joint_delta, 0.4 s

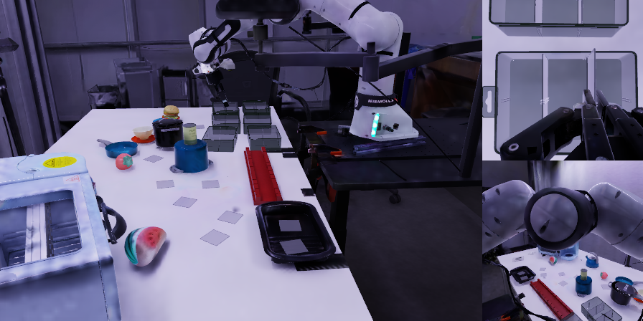R joints -33 62 -12 -64 -4 111 -43, 487 -498 66, -36 -3 -93, -9 100 0, 7. Camera 500 1313 534, -4 -92 -38, -100 5 0

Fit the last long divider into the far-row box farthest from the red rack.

R497519503514502512498493
